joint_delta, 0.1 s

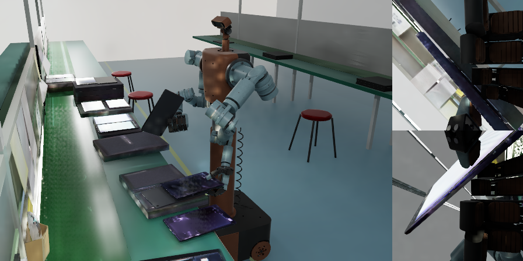R joints 100 -105 40 98 18 -58 -12, 347 22 213, 47 42 78, 10 -90 42, 7, tips -72 -81 100, -70 -102 106, -42 -97 92, -14 -82 62, 5 -92 52. L joints -143 -74 36 91 -26 -98 -93, 335 474 41, 92 -22 31, 37 28 -89, 9, tips -72 86 97, -73 117 109, -41 101 92, -12 83 63, 8 92 53. Torso joints 137. Base. Camera 974 1878 858, -37 -86 -34, -92 39 0

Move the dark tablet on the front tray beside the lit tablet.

R500500500500500500500493t500500500i500500500m500500500r500500500l500500500 L500500500500500499498537t498492509i496509503m486539520r500500501 B500500500
